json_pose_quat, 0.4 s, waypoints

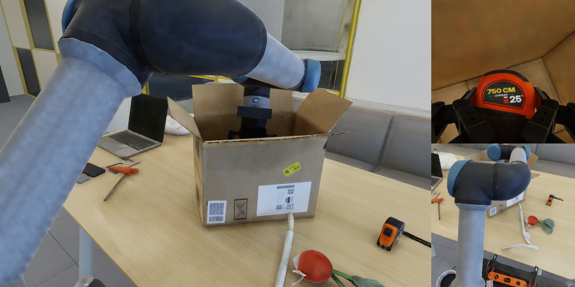R 640 250 156, -36 -20 -91, -56 83 4, 74. Camera 42 -190 538, 66 64 -39, 69 -72 0
{"arm": {"position": [0.640, 0.250, 0.156], "rotation": [0.206, 0.290, -0.934, 0.043], "gripper": 0.074}}

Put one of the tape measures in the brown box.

{"arm": {"position": [0.638, 0.251, 0.077], "rotation": [0.208, 0.291, -0.933, 0.044], "gripper": 0.034}}
